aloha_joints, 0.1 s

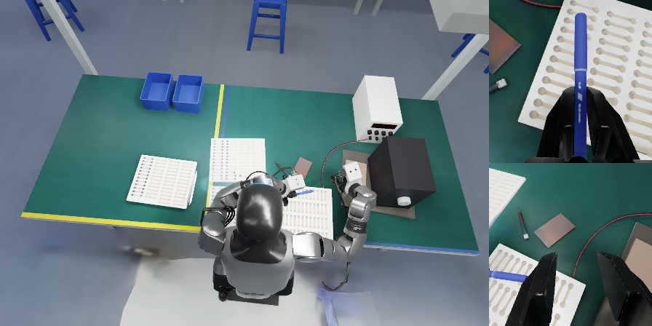R joints -17 -50 -33 -15 16 63 60, 301 -281 171, 73 36 -58, 44 -90 0, 36. L joints -70 7 -50 6 -50 71 2, 252 -141 75, 16 -63 -76, -96 -28 3, 9. Camera -188 42 1165, 46 2 -89, 9 -100 2
[-1.215, 0.129, -0.878, 0.101, -0.878, 1.237, 0.038, 0.11, -0.299, -0.878, -0.581, -0.253, 0.286, 1.108, 1.039, 0.44]

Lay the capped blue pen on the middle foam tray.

[-1.343, -0.022, -1.051, 0.397, -0.772, 1.061, -0.163, 0.00, -0.299, -0.878, -0.581, -0.253, 0.286, 1.108, 1.039, 0.44]
